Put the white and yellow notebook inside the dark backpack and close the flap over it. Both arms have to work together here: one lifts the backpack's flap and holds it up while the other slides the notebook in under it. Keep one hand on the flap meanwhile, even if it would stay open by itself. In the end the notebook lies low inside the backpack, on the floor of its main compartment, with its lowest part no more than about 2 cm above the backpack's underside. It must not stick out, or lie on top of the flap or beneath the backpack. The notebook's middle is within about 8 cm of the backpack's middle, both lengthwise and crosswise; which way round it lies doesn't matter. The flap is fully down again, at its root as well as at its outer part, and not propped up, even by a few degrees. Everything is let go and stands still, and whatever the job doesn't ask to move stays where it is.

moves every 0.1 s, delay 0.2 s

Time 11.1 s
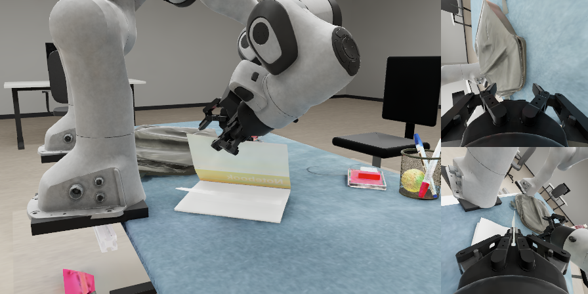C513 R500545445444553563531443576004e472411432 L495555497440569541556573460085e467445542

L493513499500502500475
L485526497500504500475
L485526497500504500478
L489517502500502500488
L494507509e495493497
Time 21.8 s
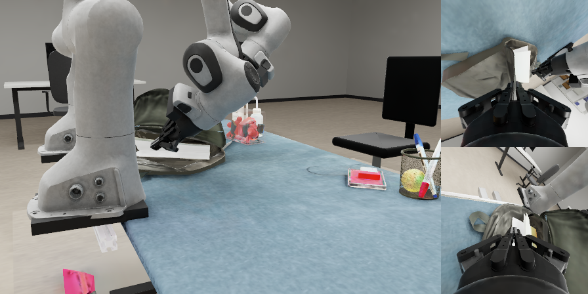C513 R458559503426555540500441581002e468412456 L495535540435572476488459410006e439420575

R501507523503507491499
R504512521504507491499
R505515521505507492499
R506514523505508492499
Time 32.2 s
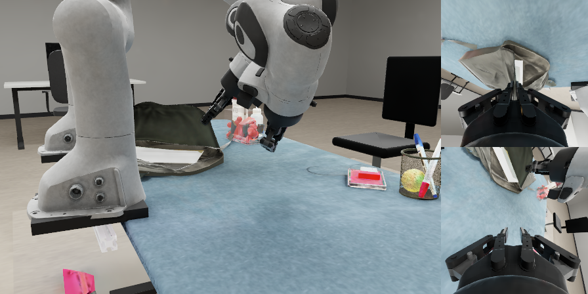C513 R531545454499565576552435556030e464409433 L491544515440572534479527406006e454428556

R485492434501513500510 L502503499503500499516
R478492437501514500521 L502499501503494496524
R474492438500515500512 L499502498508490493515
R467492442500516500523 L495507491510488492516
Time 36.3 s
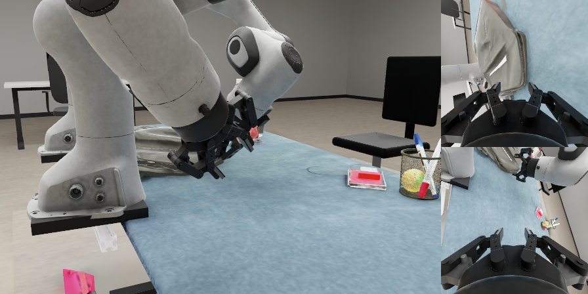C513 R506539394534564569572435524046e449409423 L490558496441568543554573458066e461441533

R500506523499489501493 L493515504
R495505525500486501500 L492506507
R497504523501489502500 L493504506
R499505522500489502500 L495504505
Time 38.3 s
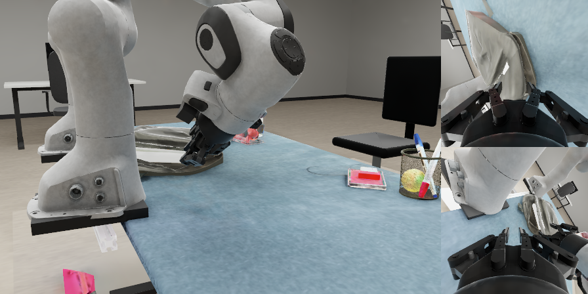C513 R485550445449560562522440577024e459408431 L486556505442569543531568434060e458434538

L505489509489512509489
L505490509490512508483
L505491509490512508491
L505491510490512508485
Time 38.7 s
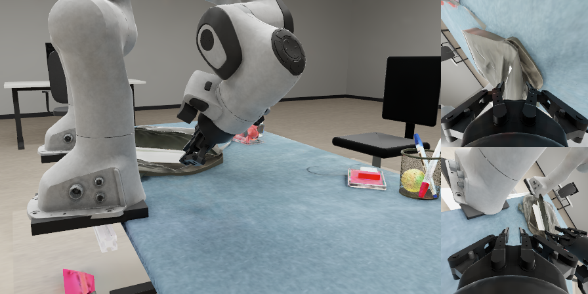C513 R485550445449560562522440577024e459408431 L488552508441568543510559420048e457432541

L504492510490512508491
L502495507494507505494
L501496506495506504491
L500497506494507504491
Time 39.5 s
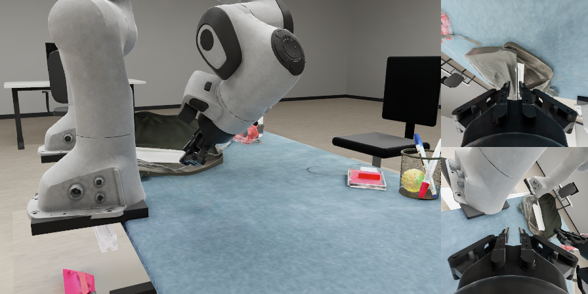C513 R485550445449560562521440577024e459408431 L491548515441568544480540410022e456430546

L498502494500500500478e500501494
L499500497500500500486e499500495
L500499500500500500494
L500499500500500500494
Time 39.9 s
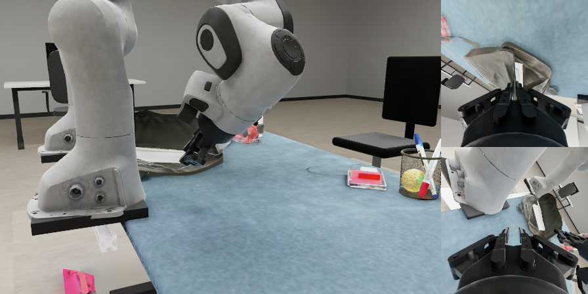C513 R485550445449560561521440577024e459408431 L490548513441568544478539411006e456431545

L500499500500500500494
hold
L501491505492499501494
L503483510484498502494
R501499513500499500500 L503478517480496501494
R502497526500497500500 L501480519481497501494
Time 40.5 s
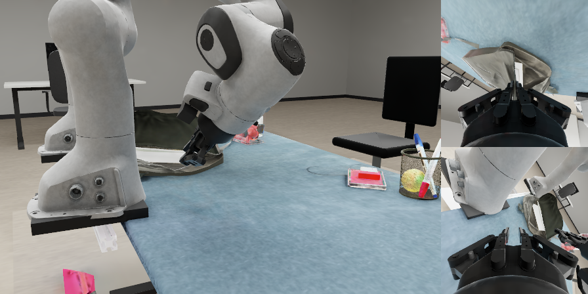C513 R485550445449560561521440577024e459408431 L491547514440570539478532408006e454429546

R501496536500496500500 L498487515484499502494
R501497536500497500500 L499490513486499502494
R500498532500498500500 L500492512488499501494
R499500533500497500500 L500492514487498501494
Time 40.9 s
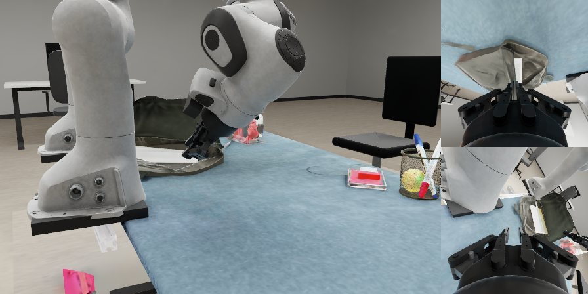C513 R485549456446560559518439578024e458408434 L492539521438577517481507402006e444420555

R498500535500496500500 L500492516487498501494
R497501532500496500500 L501493515488498501494
R495502532500497500500 L501495515488499501494
R494503533500497500500 L501496516487499502494
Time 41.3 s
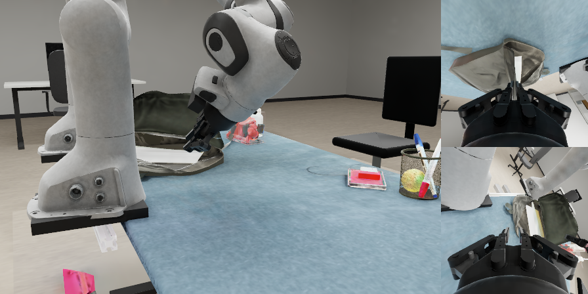C513 R484549470443560556513439578024e457408437 L493536528437578501484489402006e440417559

R493505530500497500500 L501497516488498502494
R493506530500496500500 L501498517488498502494
R492507530501497500500 L500499517487498501494
R492507529500497500500 L500500516487498501494
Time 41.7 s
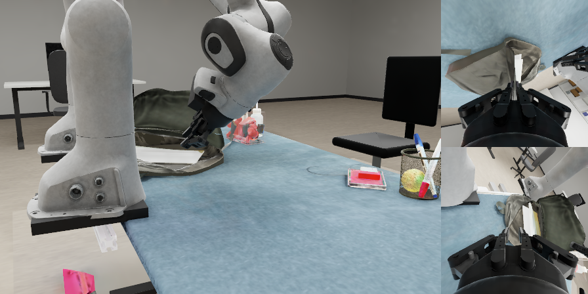C513 R481550481441560553509439579024e458408440 L494535534436576488486473405006e438417562

R490509529500497500500 L500500509493499501494
R489509528501496500500
R488510527501496500500 L500498494
R490509522 L501498499
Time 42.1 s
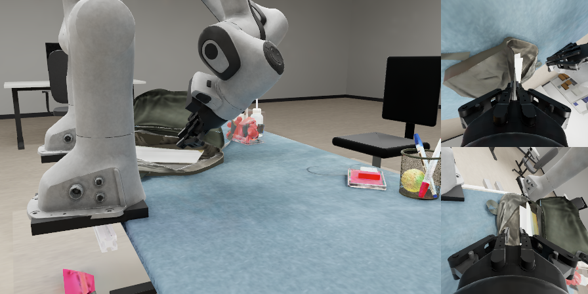C513 R477553494438560550505439579024e462409446 L494535540436572475488459410006e438417567

R493507517500499500500 L500498502
R494506513500498500500
R495505512 L499499498
R497504509
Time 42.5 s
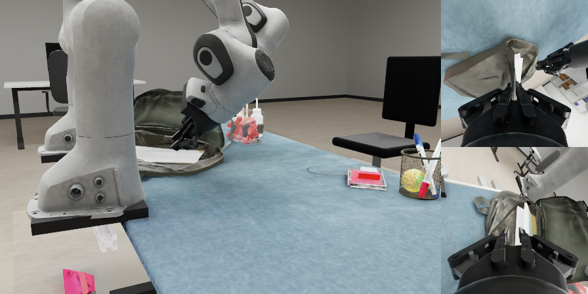C513 R472556501436560548502439579024e465410451 L494535540436573475488459410006e438417567

R497503506501499500500
R497504506
R497504507
R497504507
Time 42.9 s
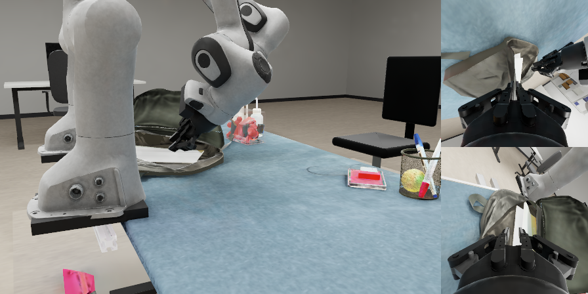C513 R470558505435560547500438579024e467411454 L494535539435572476488459410006e438417567

R497503506500499500500
R499502504
R500501502
hold
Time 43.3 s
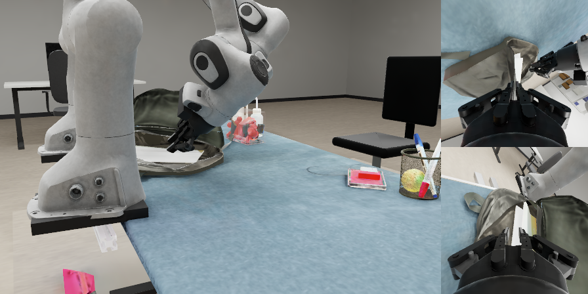C513 R469559507434560546500438579024e468412455 L494535539435572476488459410006e438417567

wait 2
R500503507502502498500
R498506514504504496500
R496509519504505494500
R495508520504506494500
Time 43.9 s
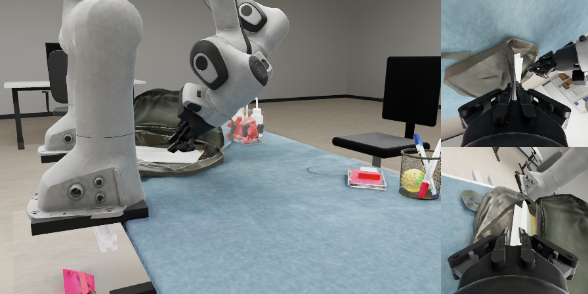C513 R469560509436560549500437578024e468412456 L494535540435572476488459410006e438417567

R499505518503506495494
R499503514503504496494
R500502511502502497485
R500501510502502498489
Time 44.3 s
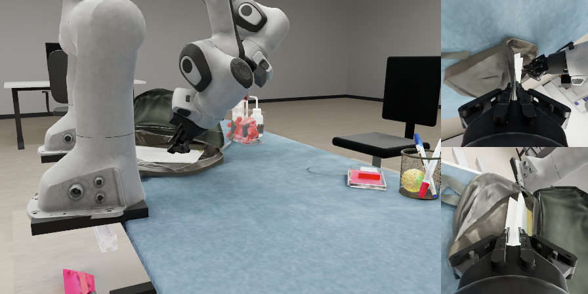C513 R468562516445562556501433574020e468412459 L494535540435572476488459410006e438417567

R500501512502502498493
R501502514502503497500
R500503516501503496500
R500503516500503496500
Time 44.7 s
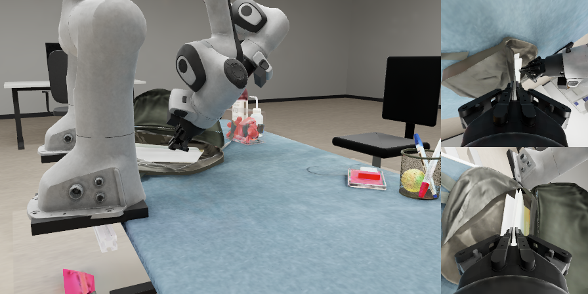C513 R468562521449561560501430572007e467412460 L494535540435572476488459410006e438417567

R500503514500503497500
R501503511501502497500
R501503506
R501503503
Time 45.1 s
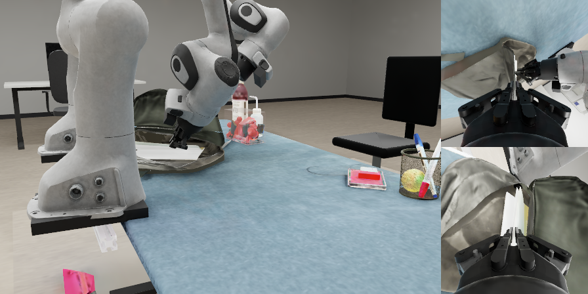C513 R468562526454562563501429571007e466413462 L494535540435572476488459410006e438417567

R501500499499500500508
R500498495499500500508
R499497488498499501514
R499496485499499501509 L499501502
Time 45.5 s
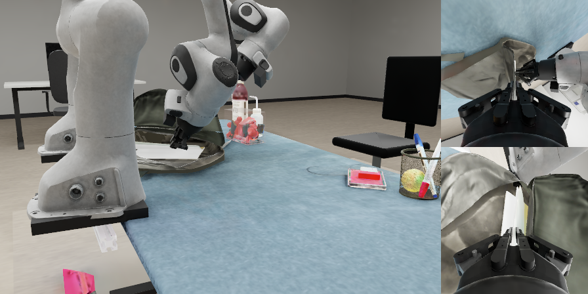C513 R468563527455563564501429571012e466413462 L494535539435572475488458410006e438417567

R500497489499499501506 L499501502
R501497493499498502500 L499501502
R500497494499497503500
R502497493500498503500
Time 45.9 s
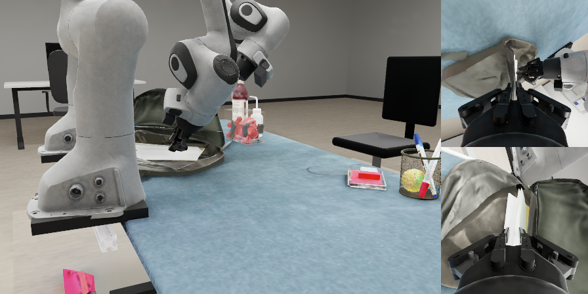C513 R467562522454564562501431572024e464412459 L494535539435572475488459410006e438417567

R502498492500499502500
R500498492499498502500
R500497493499497503500
R501497495499498502500
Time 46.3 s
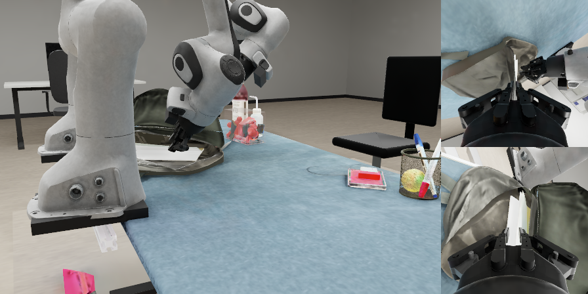C513 R468561519450563560501432573024e465412459 L494535540435572475488459410006e438417567

R502498497
hold
hold
hold
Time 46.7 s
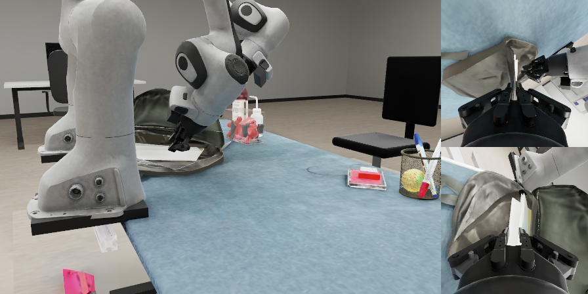C513 R468561517448563558501433574024e465411458 L494535540435572476488459410006e438417567

hold
R501507497498499502476
R503514493496498504476
R505520496496499502480
R507520501497501499490
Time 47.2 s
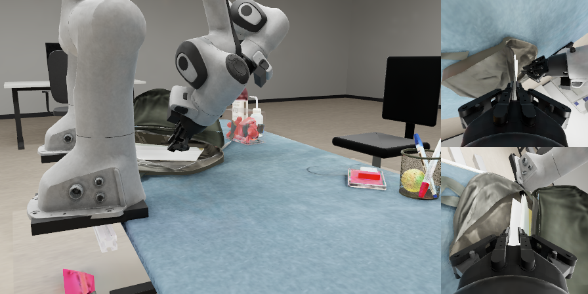C513 R468562516446563556501434575015e466412458 L494535540435572476488459410006e438417567

R503515506499502497500
R501512508
R502507511502502497500
R502504512502503496499
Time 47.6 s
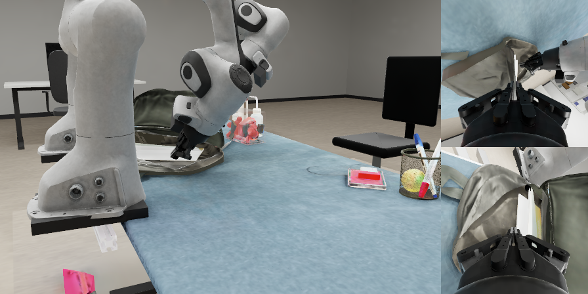C513 R469569517447565554501437578002e473415463 L494535540435572476488459410006e438417567

R500501514502504496499
R499501512501503497499
R501501508501502497499
R501501507501502497499
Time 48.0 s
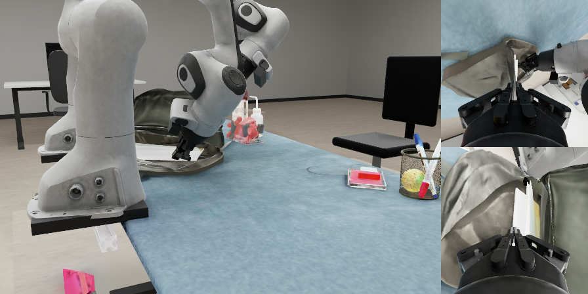C513 R470570521452566557502435576002e473416466 L494535540435572476488459410006e438417567

R501501508502502497499
R501502509502502497499
R501502506
R500502505
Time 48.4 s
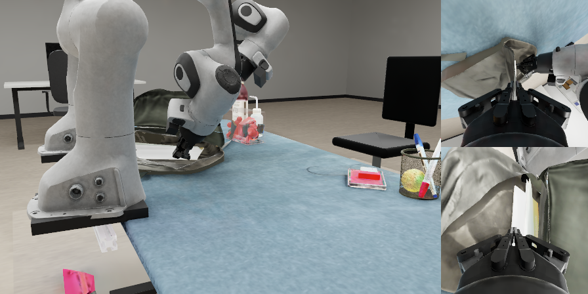C513 R470570524456566560501433574002e472416466 L494535540436572476488459410006e438417567

R500503506501502498499
R500503506
R500503503
R500503500
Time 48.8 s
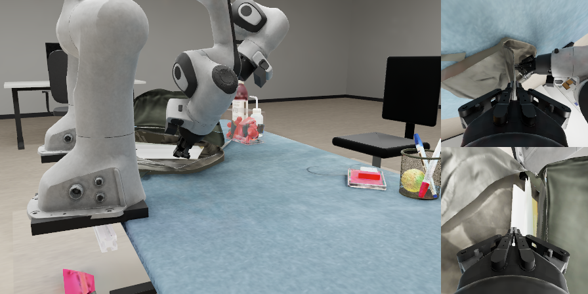C513 R470570526458566562501432573002e472416467 L494535540436572476488459410006e438417567

R501503500
R501503500
R500503500
R500503500
R500503500
R500497501
R500492501499499500499
R500492504
R500496506500500499499 L500503502
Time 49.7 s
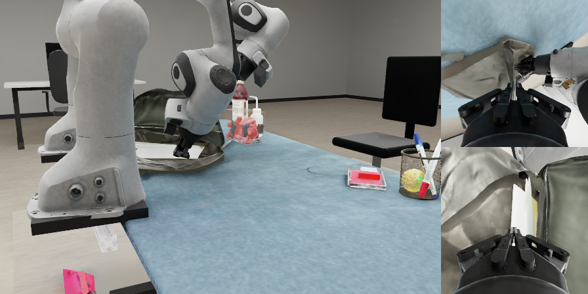C513 R470569527459566563501432573002e471416467 L494534539435572475488458410006e438417566

R500502506 L499504503
R501502507501502499499 L500503502
R501501509501502498499 L500502501
R501501507
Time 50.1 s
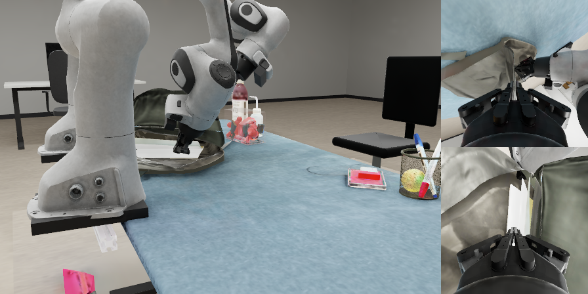C513 R470567529459567562501432573002e469415466 L494534539435572475488459410006e438417566

R500501504
hold
hold
hold
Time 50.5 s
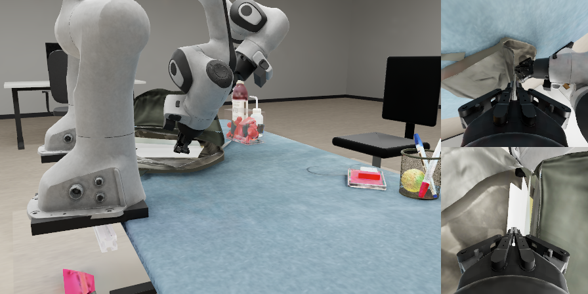C513 R470567530461567563501432573002e469415466 L494535540435572476488459410006e438417567

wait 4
R500500491500498502499
R499500481499496505499
R500498469496494508499
R500495468495493508499
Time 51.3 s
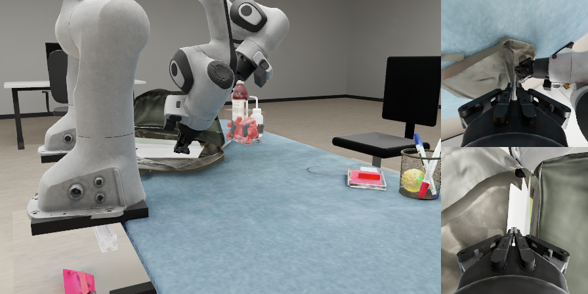C513 R470568530461567563500431573002e469415467 L494535540435572476488459410006e438417567

R500494479496495505499
R500485474496493508499
R500478463495490512499
R504481470497494508499
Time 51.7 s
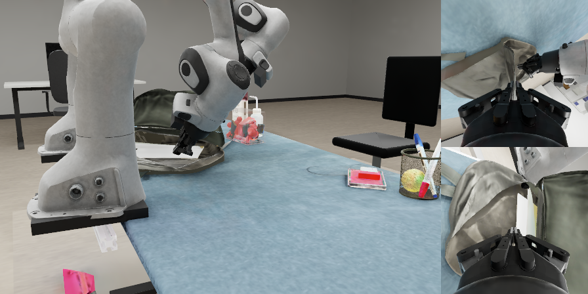C513 R470566519448565556501435576002e470414462 L494535539435572475488459410006e438417567

R503493488
R493503500
R495502500
R501500498
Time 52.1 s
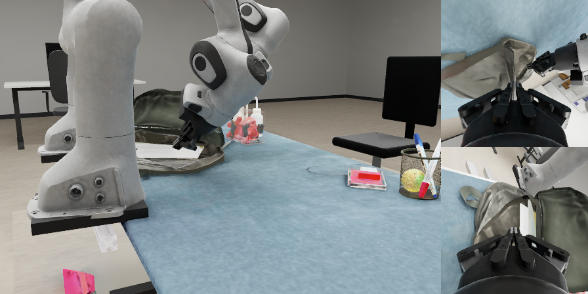C513 R471560511439562550501438578002e468412456 L494535540435572475488459410006e438417567

R499500498
R498500498
hold
hold
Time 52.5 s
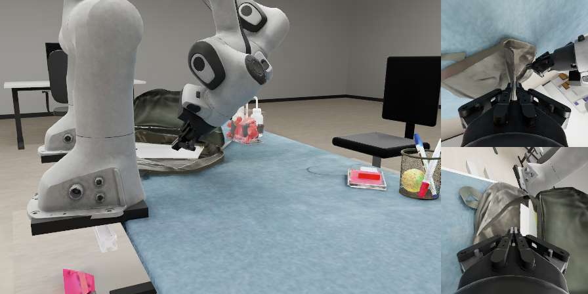C513 R471561511440562550501438578002e468412457 L494535539435572475488459410006e438417567

hold
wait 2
R510494490500502501499
R519489479500505501499
R530483463500509501514
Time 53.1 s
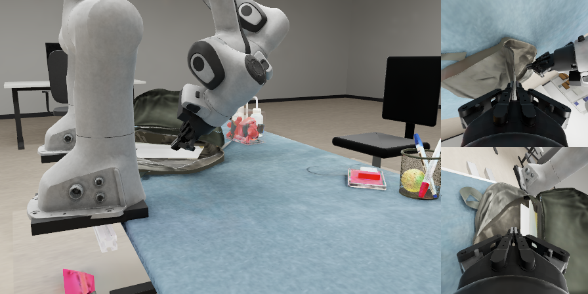C513 R471561511440562550501438579002e468412457 L494535540435572475488459410006e438417567

R531482454500510501500
R529484450500510501520 L499500489508501499494
R526486449500511502511 L498499477516502499494
R520491447500511502528 L497501468520504498494
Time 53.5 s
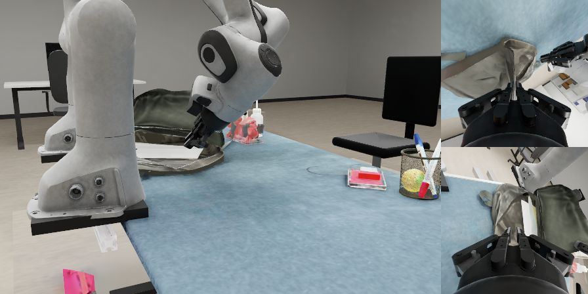C513 R483554496446562557512439578015e463409447 L494535539435573477488460409006e438417566

R517493445500510501520 L497504470519503498494
R513496442500510501538 L498509479518502498494
R510498441500510501529 L499513479518502498494
R505501446500509501539 L498518479518502498494
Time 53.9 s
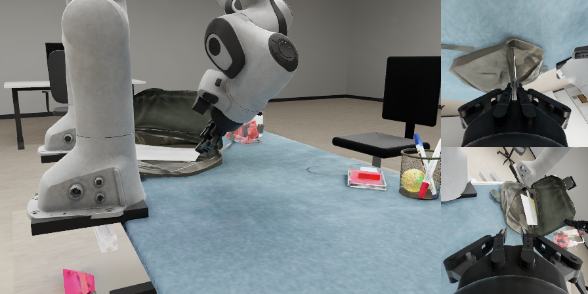C513 R492551473455561565526439575039e460408438 L492534528437577500484487402006e439417558

R503504452500508501530 L498520482519502498494
R500505466500505501523 L499520485518502499494
R500504473501504500513 L499518485519503499494
R500502488 L498520487519503499494
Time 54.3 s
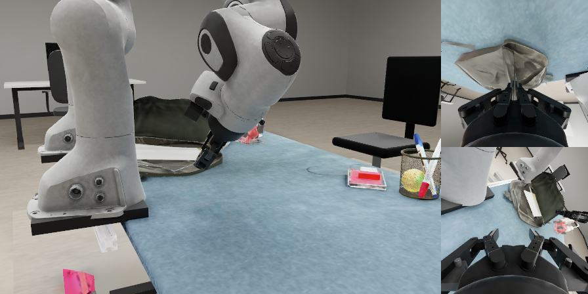C513 R494551452463561570537440571077e460408432 L491540519439576522481513403006e446421553

R501501495 L498521489519502499494
L499514495511501500516
L500505500503500501516
L501498504498500500515
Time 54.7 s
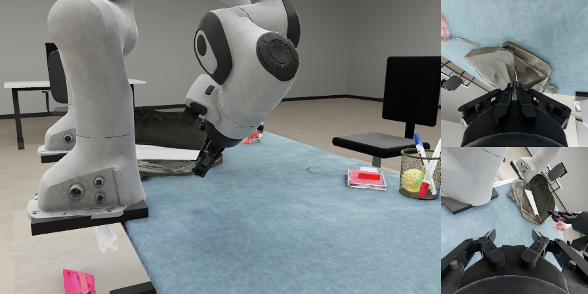C513 R493552447465560572539439569085e462409430 L490547513441569542479537409006e455429546

L501499502499500500506
L498503498
L499504498
L501502500
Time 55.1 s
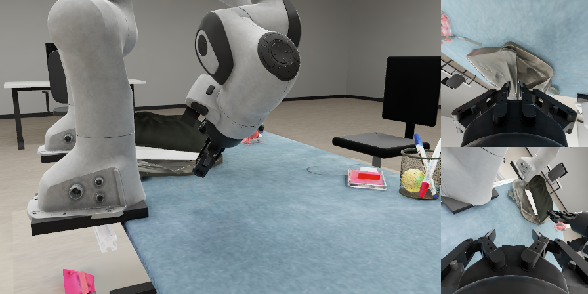C513 R494552447465560572538439570085e462409430 L490547513441567544478539411022e456430545

L502500501
hold
hold
hold
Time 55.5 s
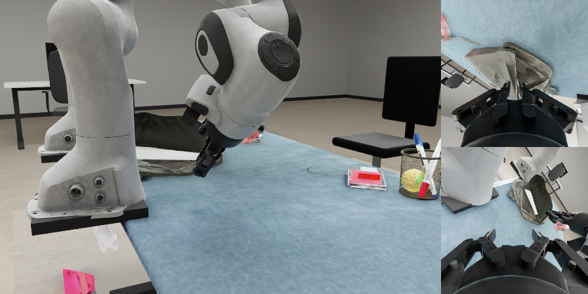C513 R494552447465560572538439570085e462409430 L490548513440567544479539410022e456431545

L499501499504495496509
L499501497509490493509
L497504493510488492516
L495506489510488492509
L495508489510487492516
L495509490511487492509
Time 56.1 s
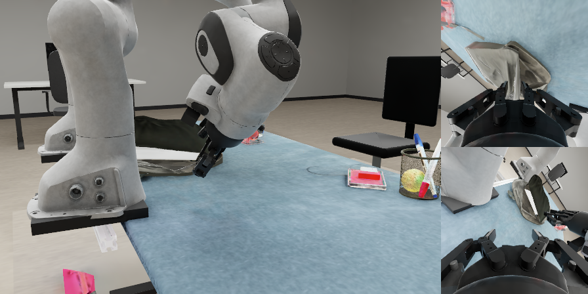C513 R494552447465560572539439570085e462409430 L490549511441568544495551414037e456431543

L494510491510487492517
L494510491510488492513
L493511491510488492511
L494513491511487492505
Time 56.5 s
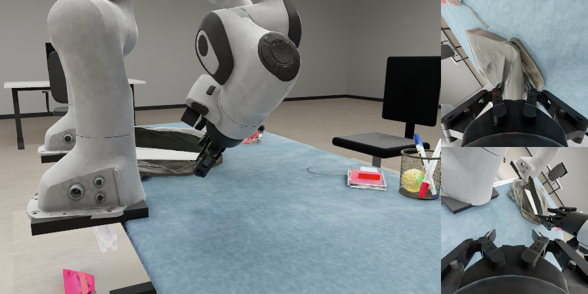C513 R494552447465560572539439569085e462409430 L488552508441568543515562423049e456432541

L495515490511487492500
L496516491510487492500
L496514492509489493500
L496513494508490494500e500505488
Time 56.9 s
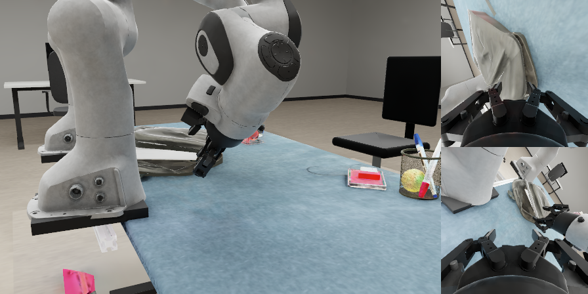C513 R494552447465560572538439569085e462409430 L485558504442568544538571440060e457434537

L500508493507491495500
L505504491506492495500
L512496489504496497500
L514492489
